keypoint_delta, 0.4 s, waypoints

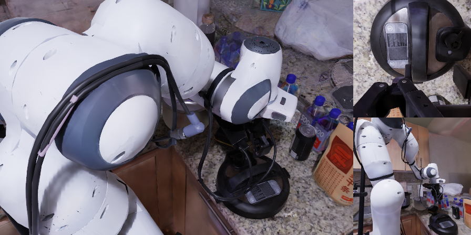R 203 708 571, 11 99 6, -34 -2 94, 53. Camera 921, 0 72 69, 100 0 0

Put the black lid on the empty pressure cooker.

R523624505520496507520498498
